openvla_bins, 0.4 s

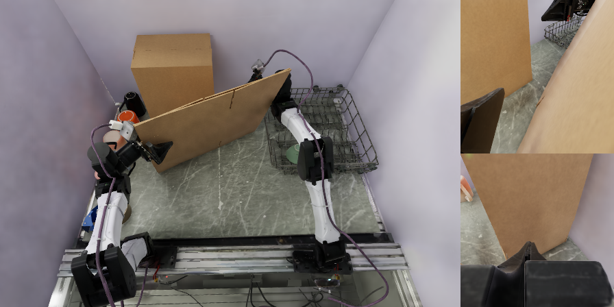R 29 -256 1033, -91 -35 24, 42 -75 51, 0. L -230 -56 833, 64 -67 36, 76 54 -34, 85. Camera 956, 0 -55 -83

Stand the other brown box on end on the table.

126 129 127 128 128 128 0 128 127 128 128 128 128 239
